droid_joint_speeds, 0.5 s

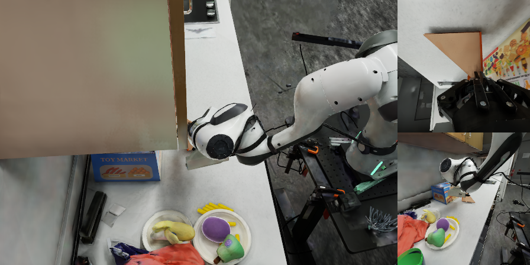R joints 43 36 -49 -108 -35 134 113, 651 -153 117, 10 -77 -63, 99 9 4, 9. Camera 793 631 1064, -14 -61 -78, -98 21 1

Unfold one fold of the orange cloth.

[0.18, 0.31, -0.04, 0.14, -0.12, -0.26, 0.18, 1.00]
